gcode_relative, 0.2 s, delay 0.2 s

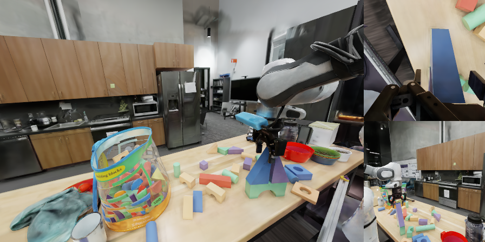R 282 68 192, 0 2 -100, 84 -55 -1, 69. Camera 113 560 475, 80 -54 -27, -57 -82 -7

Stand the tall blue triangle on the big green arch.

G91 G1 X-0.1 Y-0.1 Z35.0 A0.0 B0.0 C0.0 S88.3
